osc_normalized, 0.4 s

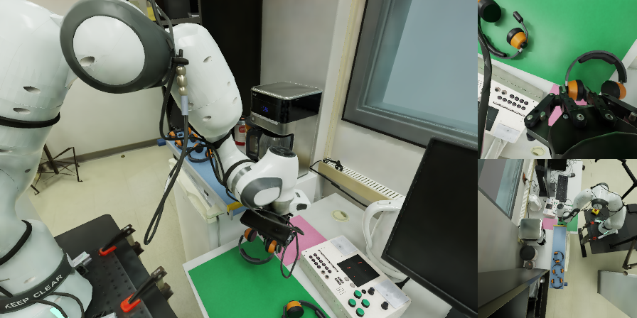R 526 -200 86, 0 0 -100, -20 98 0, 35. Camera 106 -503 697, 59 64 -50, 73 -68 -1

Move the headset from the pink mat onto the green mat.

[0.001, -0.002, -0.001, 0.000, 0.000, 0.000, 0.99]
